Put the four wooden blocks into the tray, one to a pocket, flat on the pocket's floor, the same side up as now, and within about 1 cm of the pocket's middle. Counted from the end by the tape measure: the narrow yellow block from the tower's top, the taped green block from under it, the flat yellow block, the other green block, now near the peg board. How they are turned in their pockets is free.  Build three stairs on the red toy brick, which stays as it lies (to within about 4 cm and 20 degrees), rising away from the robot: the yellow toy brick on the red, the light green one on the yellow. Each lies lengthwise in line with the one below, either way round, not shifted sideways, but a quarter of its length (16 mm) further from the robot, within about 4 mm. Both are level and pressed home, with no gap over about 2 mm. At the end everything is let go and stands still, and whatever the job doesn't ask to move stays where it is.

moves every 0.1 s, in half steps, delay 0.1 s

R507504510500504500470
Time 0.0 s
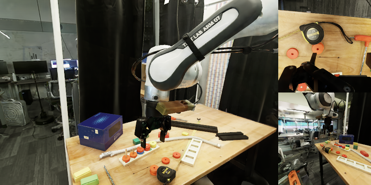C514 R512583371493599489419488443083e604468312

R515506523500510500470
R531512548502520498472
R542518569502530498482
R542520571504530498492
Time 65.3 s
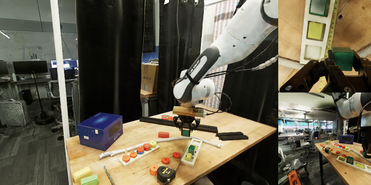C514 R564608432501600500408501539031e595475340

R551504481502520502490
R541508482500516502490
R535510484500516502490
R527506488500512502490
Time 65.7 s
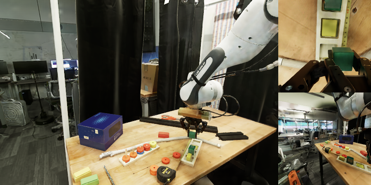C514 R572611431501600500413501549031e597474340

R521508489502508502490
R515510491502506502490
R511512491
R510514493
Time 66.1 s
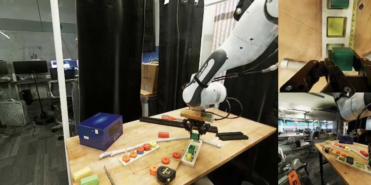C514 R574613430500600500415500552031e597474340

R508512494500504500490
R506514496
R504516496
R504512498
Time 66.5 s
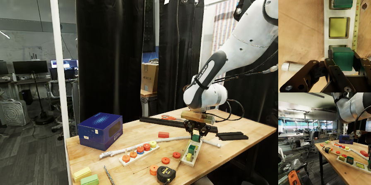C514 R575615430500600500416500554031e597474341

R502508498
R502504498
hold
hold
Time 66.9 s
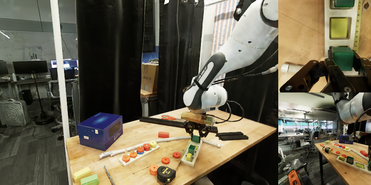C514 R576616430501600500416500554031e597475342

hold
R502504498
R502508500
R502510500
R500512500
R498510500
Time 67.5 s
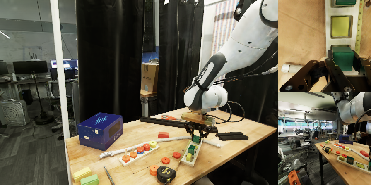C514 R576616430501600501416500555031e597475342

R498508498
R498504498
hold
hold
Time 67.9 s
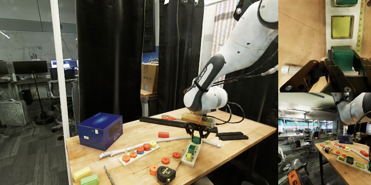C514 R576617430501600500416500555031e596475343

hold
R498500500500496502519
R498500500500496502519
R500500500500496502519
R500500500500498500512
